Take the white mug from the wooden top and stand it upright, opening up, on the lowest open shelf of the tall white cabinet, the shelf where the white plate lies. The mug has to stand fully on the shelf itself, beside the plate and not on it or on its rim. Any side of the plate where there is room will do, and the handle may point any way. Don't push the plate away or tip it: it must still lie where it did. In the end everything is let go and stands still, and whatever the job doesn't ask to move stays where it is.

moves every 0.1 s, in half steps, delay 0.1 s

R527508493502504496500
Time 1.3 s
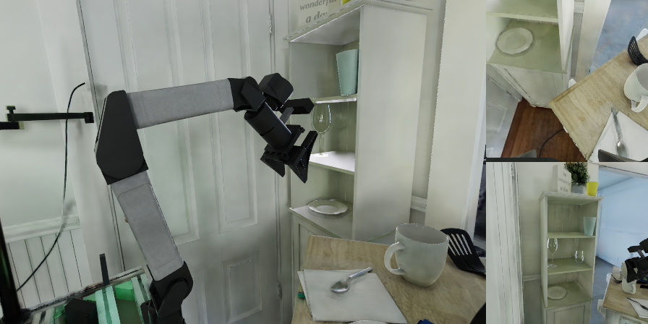C512 R528544401561570537552500415074

R554514485503508492500
R571530477503512494492
R573554473498512500492
R575574475497512506500
R546574482495506510500
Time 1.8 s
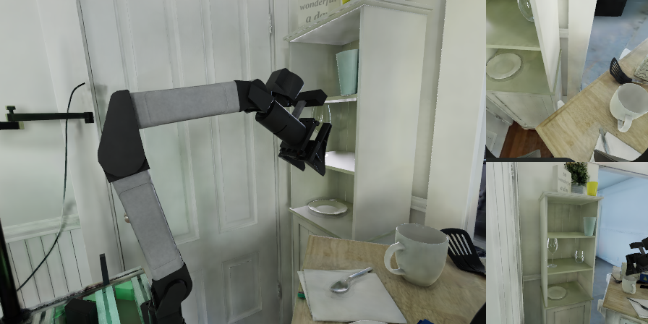C512 R542540398572559536545499411066

R546572482497506510495
R554566483499506506495
R571570477500510504500
R546574480497508510500
R546576480497508510500
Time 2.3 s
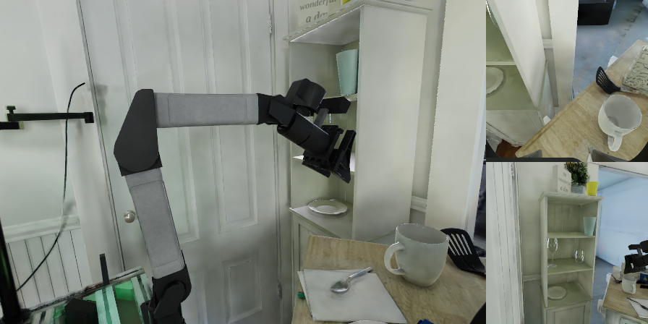C512 R555544395578554532538499408061

R556572479499508506500
R571574473500512504500
R546578478497508510500
R546578480499508510493
R556570477501510506493
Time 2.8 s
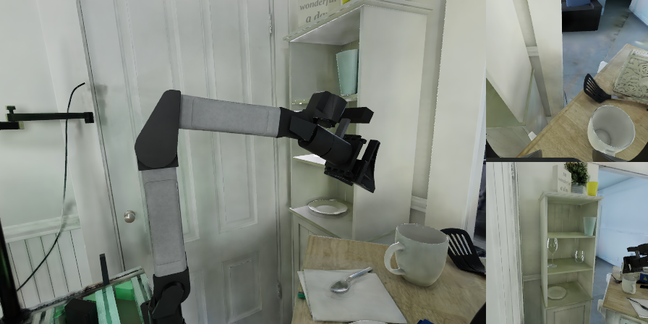C512 R568549392583549528532499405059

R565574472502514504500
R547572476499510508500
R538560482501510508500
R536548483501510506500
R540544482502510504500
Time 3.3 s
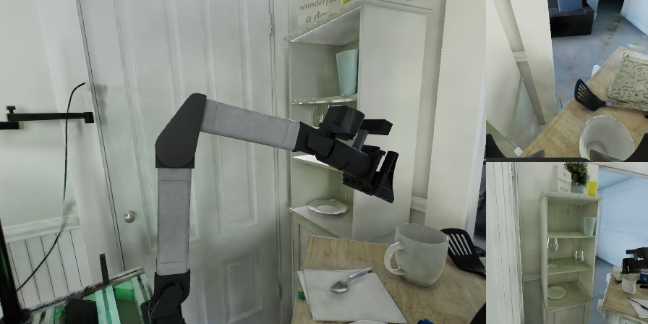C512 R579555389586546525528499404055

R538540482502510504500
R532532483502510502500
R523526486502508504500
R519524486502506504495
R521526486502506504495
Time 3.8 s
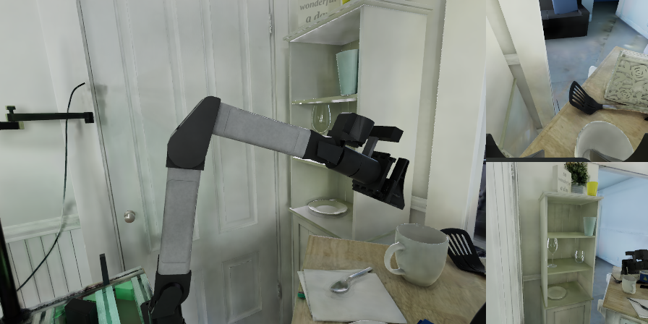C512 R584558388587544522525500403052

R523530486502508504500
R525532488502508504500
R523532486502508504500
R517528488502506504500
R513526487502506504500
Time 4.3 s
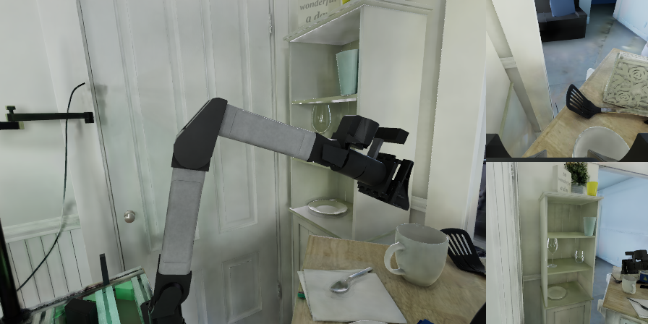C512 R587559387588543521523500403049

R509524489501506506500
R509526491499504506500
R509528489499504506500
R507530491499504508500
R505526490499504506500
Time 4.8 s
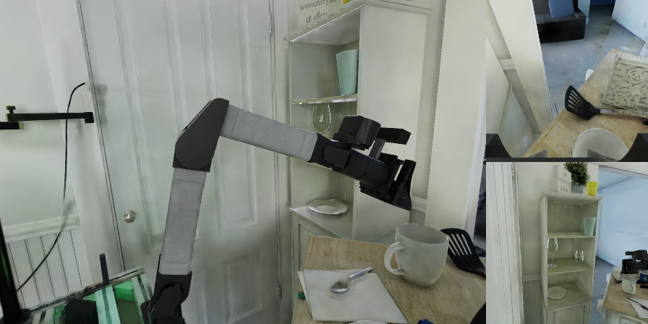C512 R588559386588543521523501403049

R503514494
R500504498
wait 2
R508510499
R516518500
R526528499
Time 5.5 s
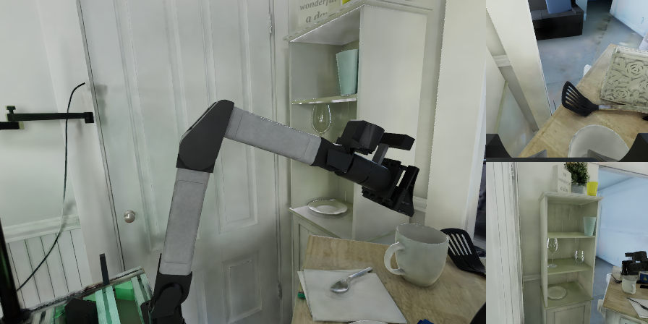C512 R589562385587545519521501402049

R532532499
R528532501500498500496
R522528502
R516522504
R512516505
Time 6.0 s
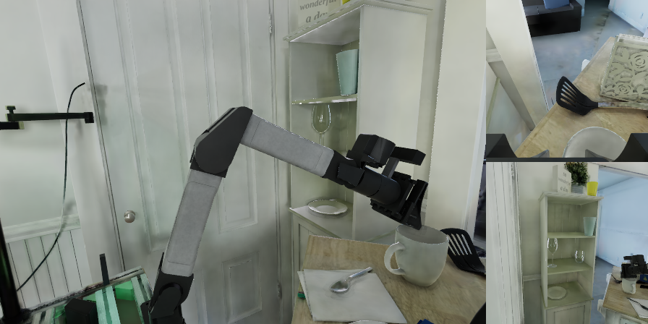C512 R594570384587546518519501402044

R508514505
R504518504
R502524504
R498530504
R496536504
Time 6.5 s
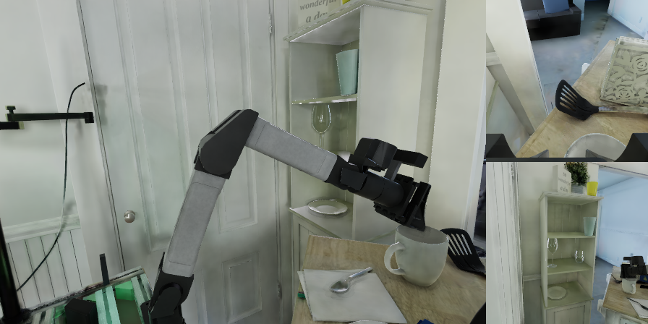C512 R597571385588544518519501402044

R492536503
R490536501499498506496
R488536501499498506500
R488536501499498506500
R486536501499498508500
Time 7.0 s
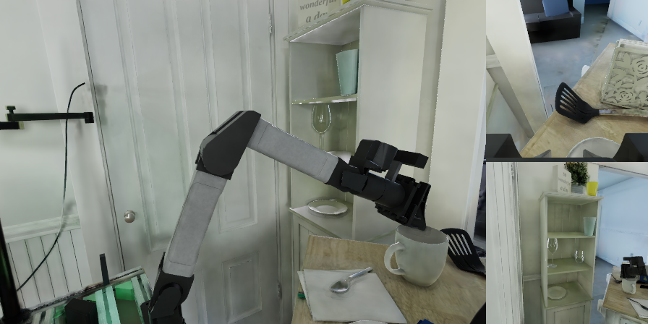C512 R598571385589542518519501402039

R486536501497498508500
R488530501499498506500
R492518501
R498506504500498500496
hold
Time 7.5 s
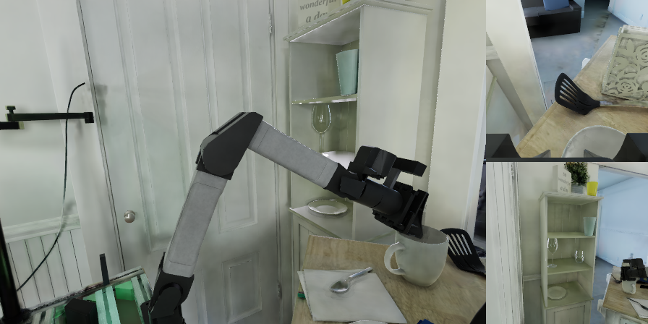C512 R596575385588545518519501402039

hold
hold
hold
hold
hold
R500500500500498500464
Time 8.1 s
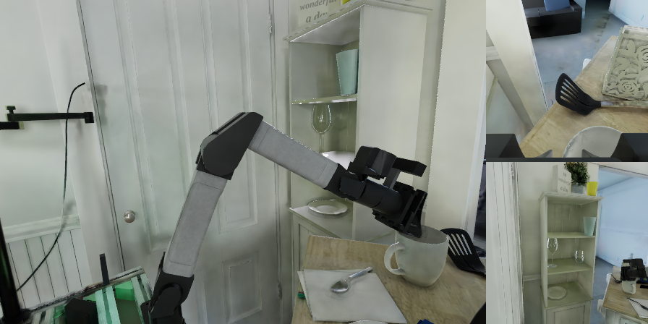C512 R596575385588544518520501402035

R500500500500498500464
R498500502500500502479
R498502500500500502488
R498502500500500502488
R498502500498500502488
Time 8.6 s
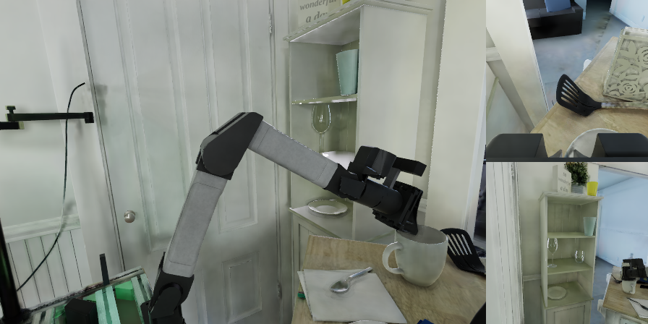C512 R596575385588544519521501402012

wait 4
R500482500
R500464498
R493436509
R490410523503500492490
R478404544503496486490
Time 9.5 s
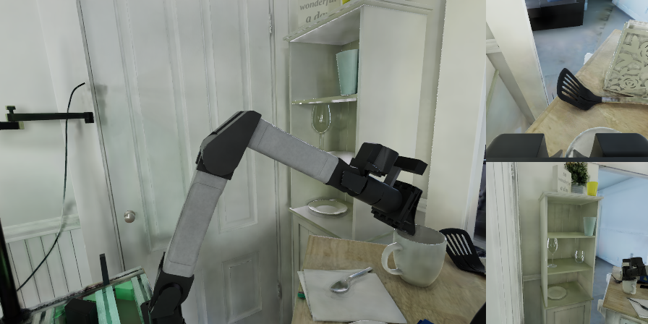C512 R594576385584551519521500402011

R467400567506494480490
R462396577508492477490
R454400578508492475491
R455404572506494475491
R460404562507498473491
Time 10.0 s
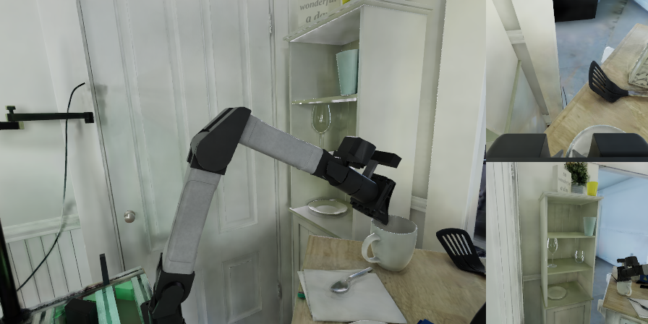C512 R585575399581554525529501404009

R462402561507498471491
R460402562509498471491
R462404561509500473491
R462404563511500473491
R464404563511500471491
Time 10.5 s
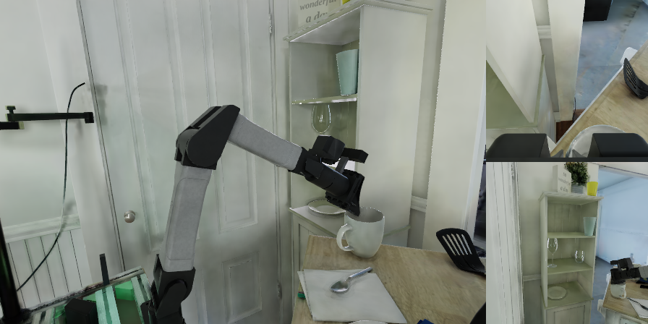C512 R574575413579553530536499407009

R464404561511500471491
R464406563511500473491
R464406563513500473491
R466408561515500473491
R468410563515500473491
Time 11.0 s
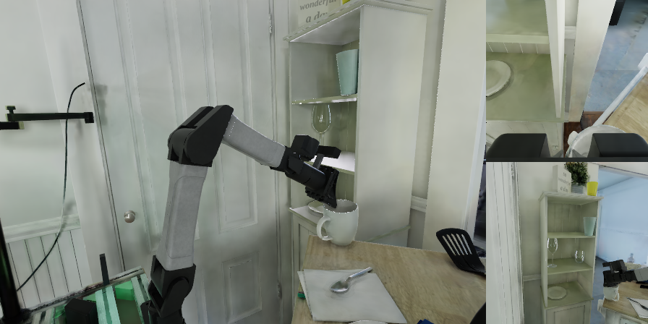C512 R563575428579551534542497409009

R470414565515500473491
R472416566514500475491
R473424570514500477491
R477432572514500479491
R483434573514500479491
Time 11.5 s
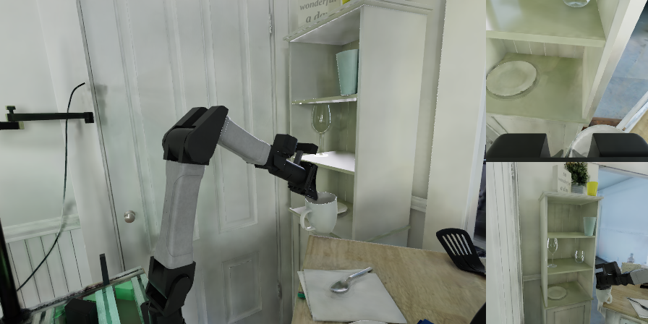C512 R553573442578548540548495412009

R489436575514500479491
R493428574516500477491
R499422568518502478491
R509416551520504480491
R512414545520506480491
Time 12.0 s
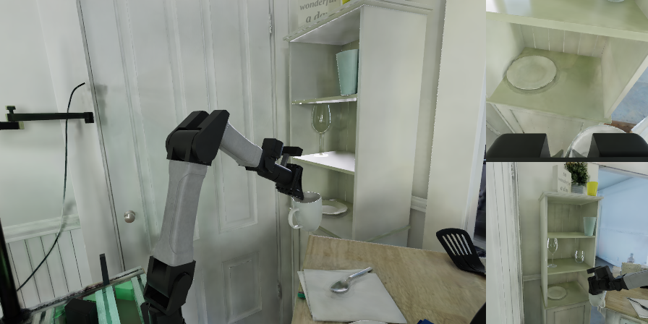C512 R545578454576548543553493415009

R514414542520506480491
R512414543520504480491
R510416543520504482491
R510416539520504482491
R513416535520504482491
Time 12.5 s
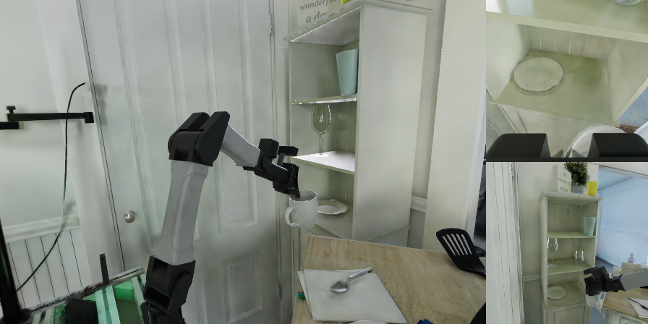C512 R543578459576547544553492416009

R513418535520504482491
R513418535520504482491
R513416535520504482491
R515414532520504482491
R517412528520506482491
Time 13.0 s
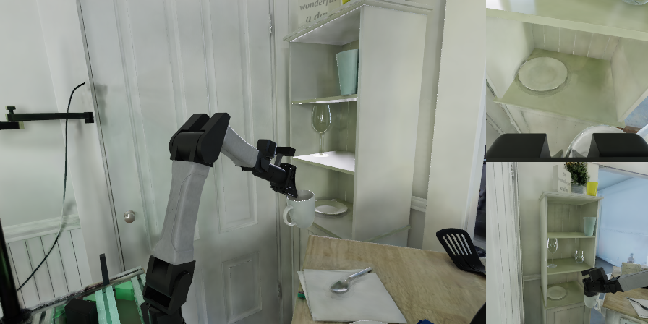C512 R542579461576547545554492416009

R520412524520506482491
R520414522520506482491
R518416522520506484491
R518416522520504484491
R514426517517504486491
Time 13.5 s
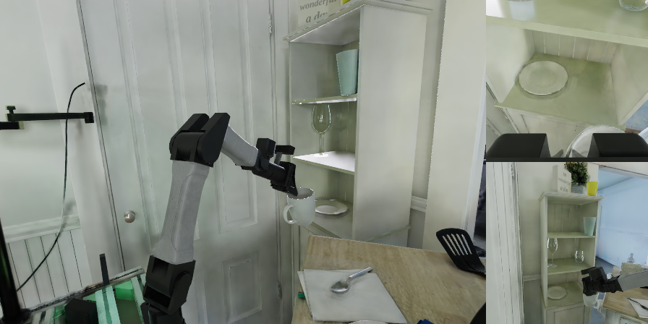C512 R542576463578544545553493416009

R509450509511502491491
R502472500505502494491
R500480498
R498482498
R498482500
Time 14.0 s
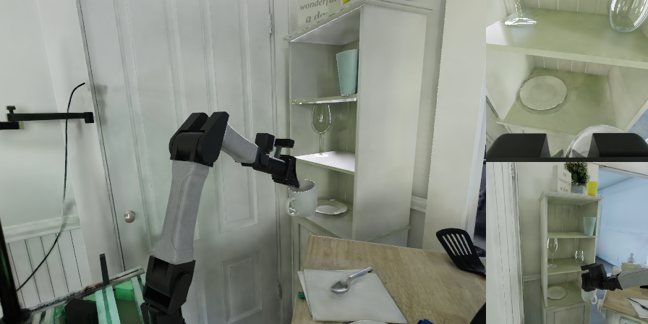C512 R544570465580538546551494414009

R498484500
R498484498
R498486498
R498490498
hold
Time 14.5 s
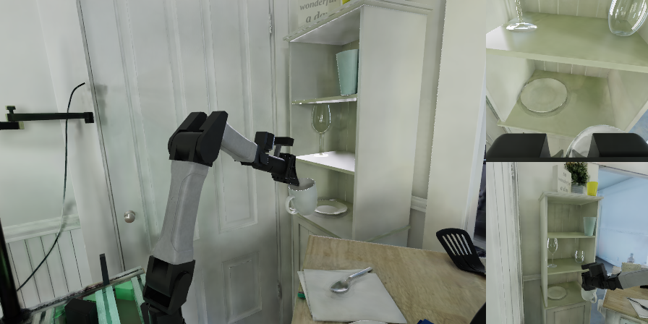C512 R544568465581537546551495414009

R500506498
R500510500
R498510500
R500508500
R500510500
R500508500
R500508500
R500508500
R500508500
R516518506
R531528513
R552542525500498498491
R571556533
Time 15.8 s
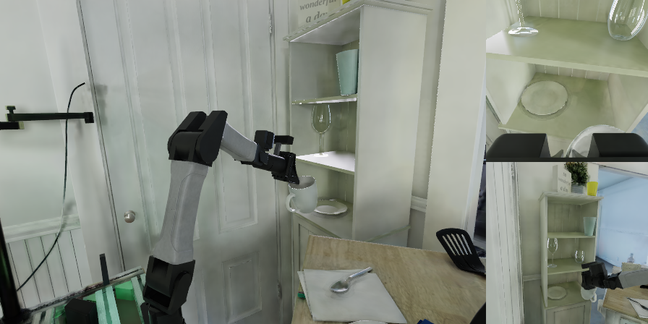C512 R545567466581535547552495415009

R560554522
R562556520498500500491
R567548531
R565540534
R569548531
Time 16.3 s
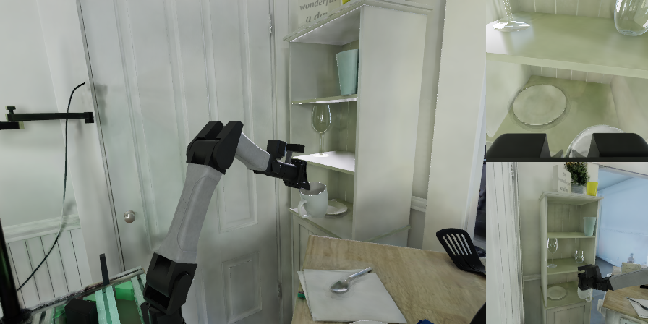C512 R557575471582533547551495414009

R575552531
R568548529500498500491
R568554527
R566554526
R552548521
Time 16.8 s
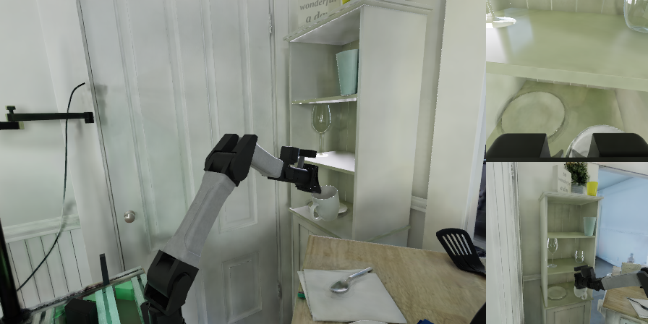C512 R569581477582532547551496414009

R545546516
R541544514
R541542516
R531538507
R528540503
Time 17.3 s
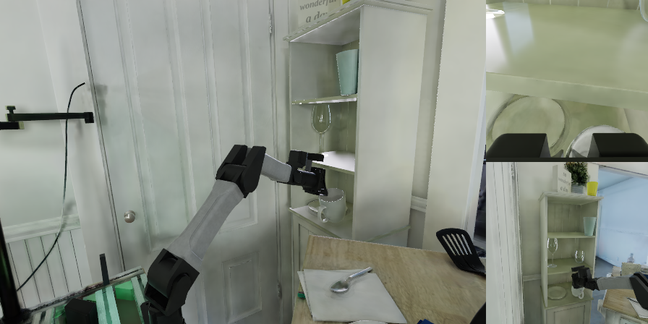C512 R576585481582531548552496415009

R526542503
R526540505
R524542502
R520540500
R520542500
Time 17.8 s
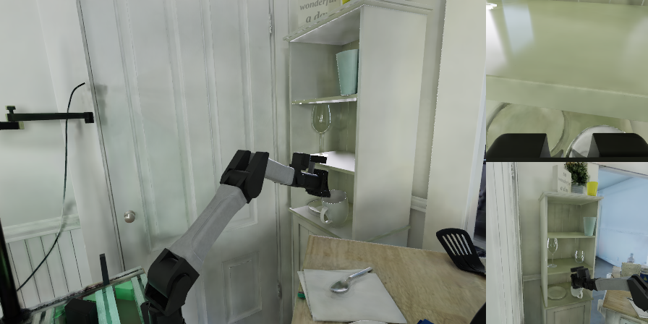C512 R579587483582531548552496415009

R520542500
R520540498
R517538496
R515534495
R513530495
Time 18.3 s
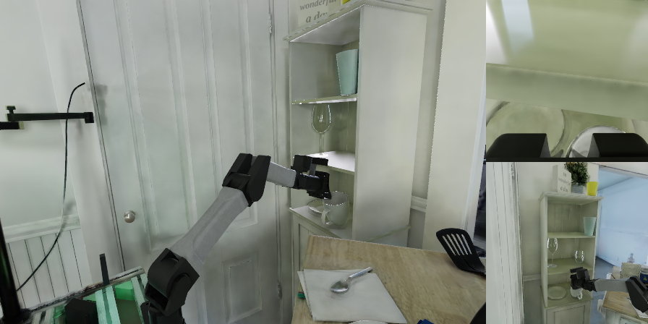C512 R581589483582532548552496415009

R513530495
R509528495
R506522497
R502512498
R500512498
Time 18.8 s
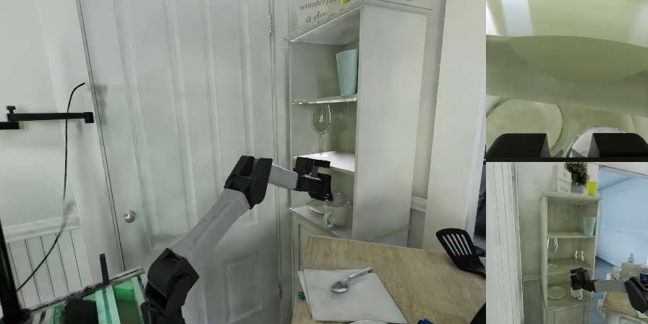C512 R582591483582532548552496415009

R498512498
R498512498
R498512498
R498512498
R498512498
R498512498
R498512498
R498510498
R498512498498500502527
R498510498498500502527
R498510498498500502523
R498510500
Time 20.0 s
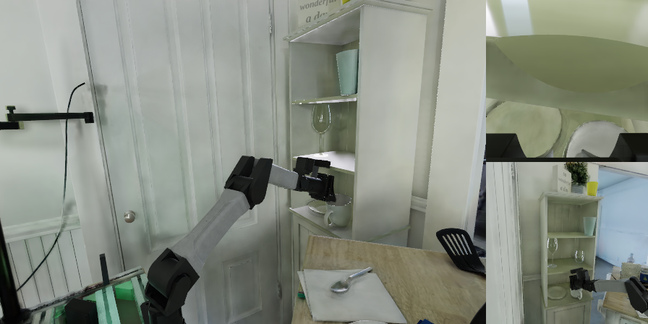C512 R583591483582532548552495415035

R496510502
R496510502
R496510502
R496510502
R496510502
R498510502
R498510500
R498508502
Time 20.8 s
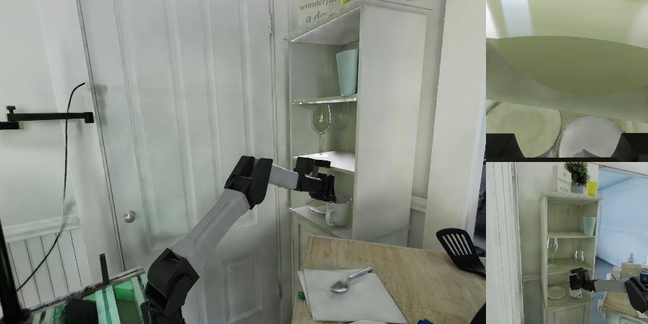C512 R583591483582532548552495415035

R498508502
R498508500
R498508502
R498508500
R498508500
R498508500
R498508500
R498508500
R498508500
R504498502502500496500
R508486505505500492500
R510478505507500489500
R512468505507500487500
R510466503505500486500
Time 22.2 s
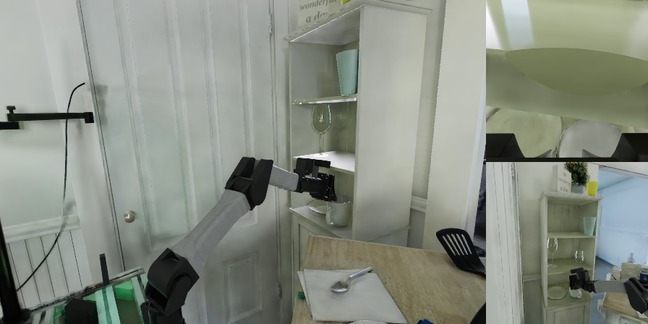C512 R584590484583528549552497415035

R508464501503500488500
R498464496501500490500
R491462491501500492500
R478454482501500492500
R464446472
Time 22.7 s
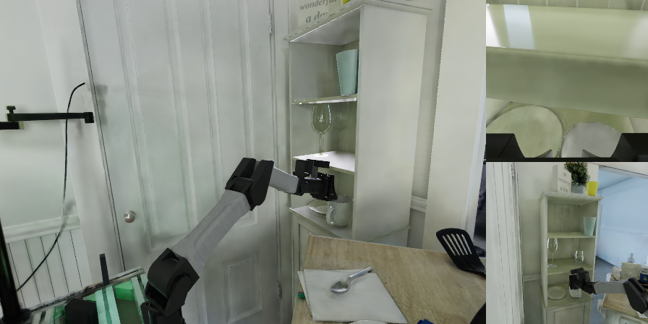C512 R584590484583523550552496415035

R451432463
R445416463503502494500
R458410474505502492500
R466388481509502489500
R470370483513502485500
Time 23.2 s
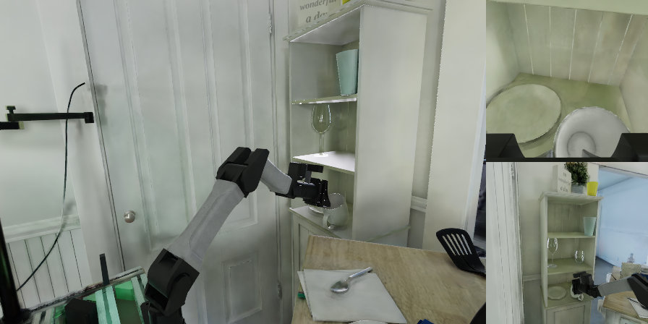C512 R575594477582531549553493415035

R474360481516504483500
R477358484518504484500
R481368486516504483500
R483380486515504485500
R483388488513502485500
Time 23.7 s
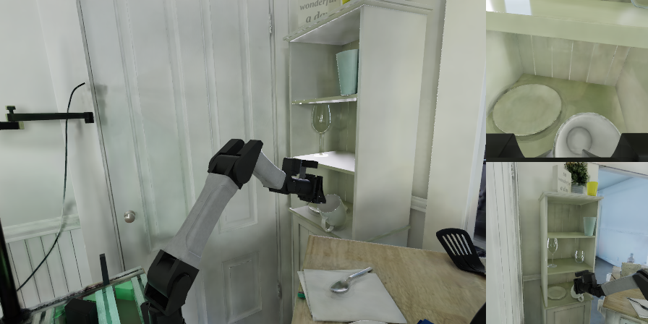C512 R569589474582530549553493415035

R487392491513502485500
R487392493513502485500
R486388495515502485500
R485386492515502485500
R488388495515502485500
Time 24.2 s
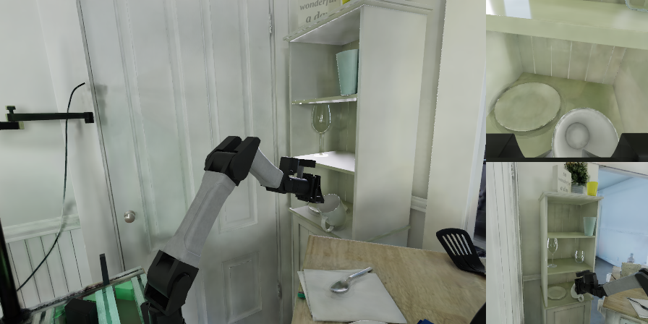C512 R567588472582530548552493415035

R492392497515502485500
R496396498515502485500
R496400498513502487500
R496400498513502487500
R496398498515502487500
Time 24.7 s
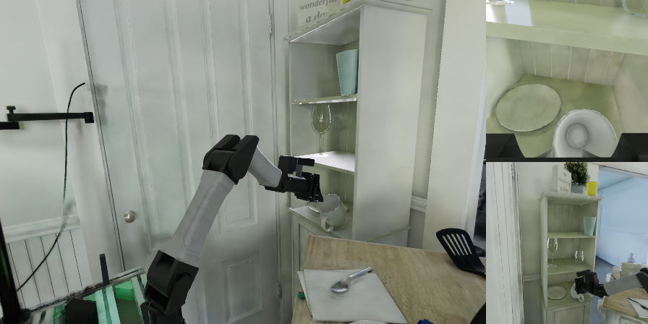C512 R566586472583529548552493415035

R496406498513500487500
R498426500511500489500
R500456498507500495500
R498490498
R500508500
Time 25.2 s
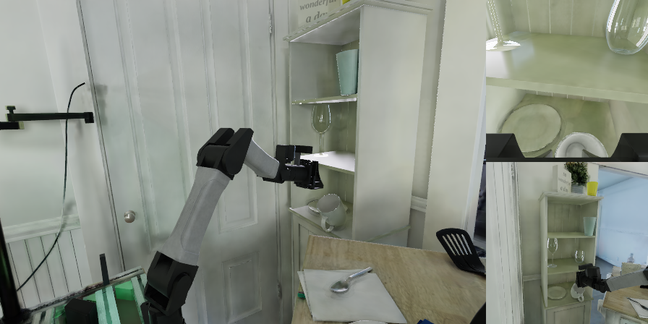C512 R566573472584521549551496414035

R500510500
R500508500
R500508500
R500508500
R500508500
R500508500
R500508500
R500506500
R500506500
R500506500
R500506500
R500504500
R500504500
R500504500
R500504500
R500504500
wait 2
R497512494
R493520487500502502500
R486532475502506504508
R483528468506508505508
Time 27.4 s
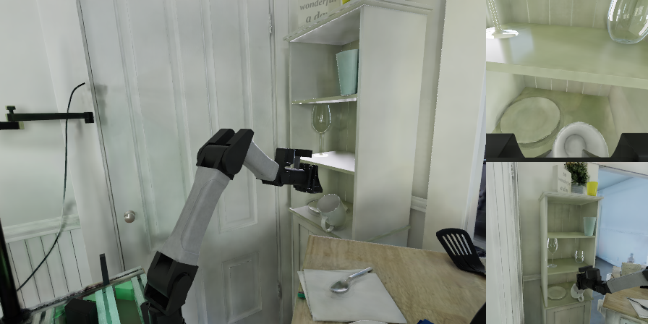C512 R565578470584524549551495414037

R483534464510510505508
R485530464512510503500
R494498477514508499500
R502504484512506497500
R507506491513506495500
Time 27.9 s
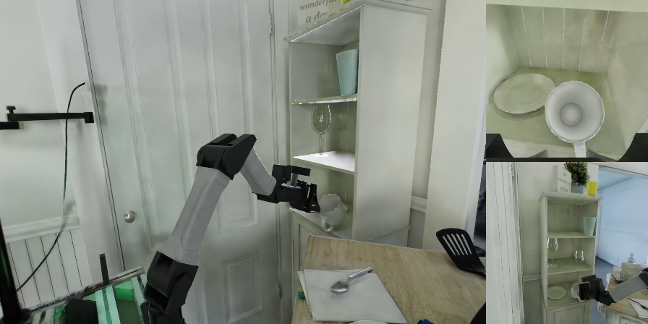C512 R560592464584529546549497413047

R507510493508506497500
R509530491504504500500
R511542493
R511552493
R511546491
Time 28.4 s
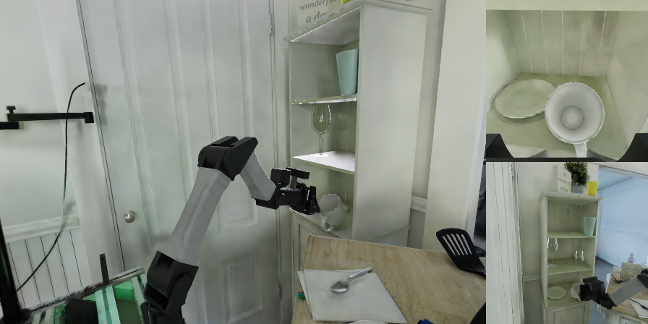C512 R560594464585524547549500413047

R515534493
R518522496
R520520498
R522520500
R520510500
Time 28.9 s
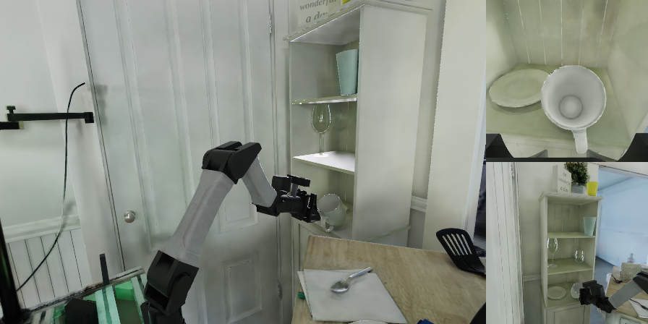C512 R561601463585527546548498413047

R524502504506504499500
R527496509506504497500
R529494511508504497500
R527490509508502497500
R525484508509502495500
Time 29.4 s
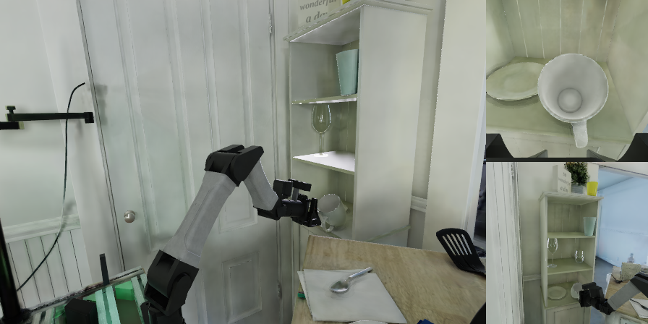C512 R561605463584529545548498412047

R523480508509502495500
R521480510509502495500
R521482508508502497500
R518486506506502497500
R512492503
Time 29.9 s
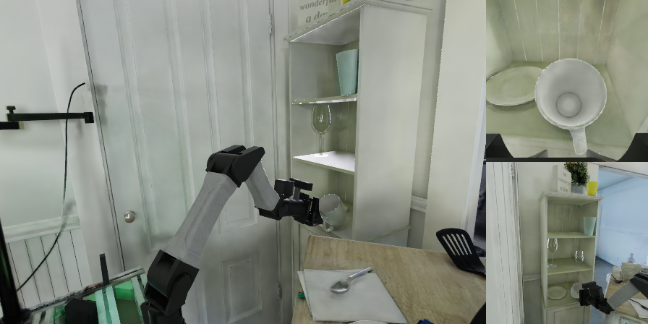C512 R563603464585526545547499412047

R504498502
hold
hold
hold
hold
R508498505500500500517
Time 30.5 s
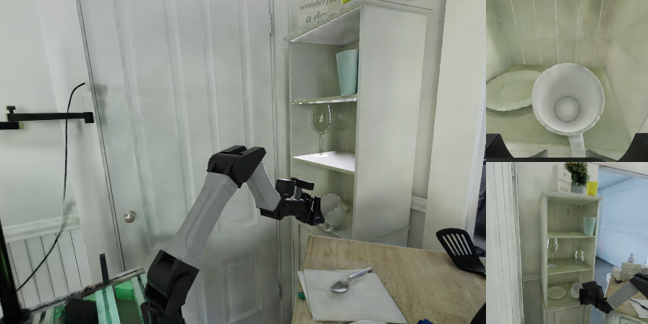C512 R564603464586525545547500412047

R517496510500500500517
R523496510500500500506
R525502508
R525506506
R525506506
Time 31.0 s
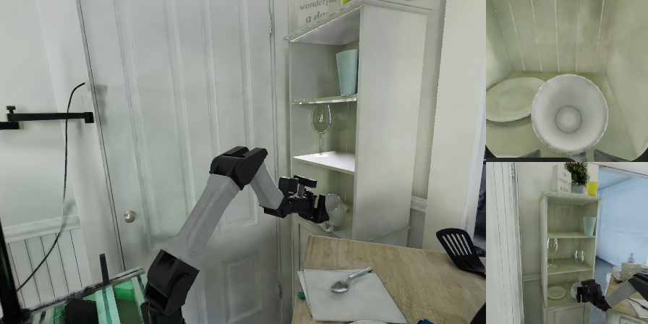C512 R568601466586523545546501411064

R523502508
R523496508
R521494510
R521494510
R514500505
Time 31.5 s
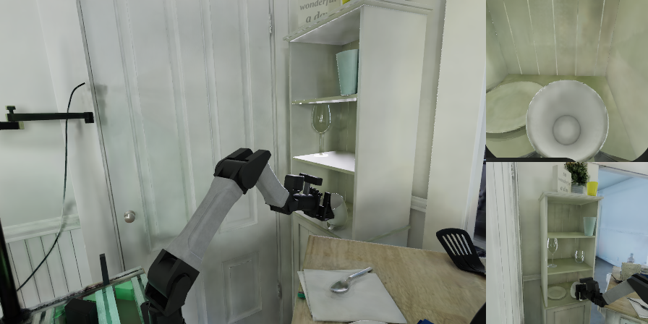C512 R574600469586524545546501411064

R512502505
R512504505496498504500
R514504505
R510502501
R510502501
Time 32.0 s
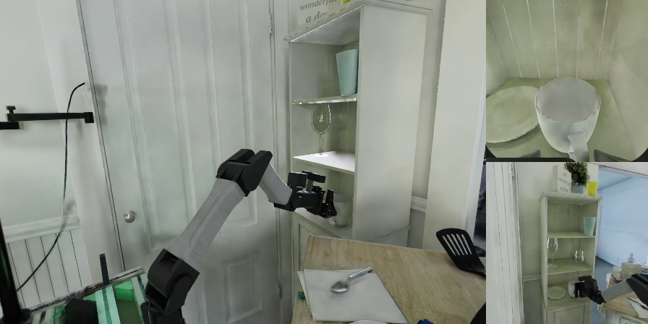C512 R576598471586524545546501411064

R510504501
R510504503
R506506501
R502508498
R500510496
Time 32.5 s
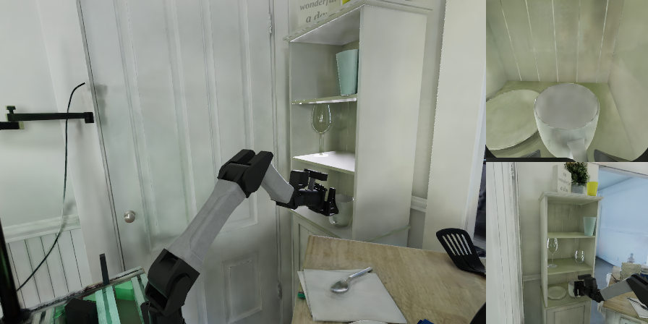C512 R578597472586523545546502411064

R500512496
R500512496
R500512496
R500508496
R500504498
hold
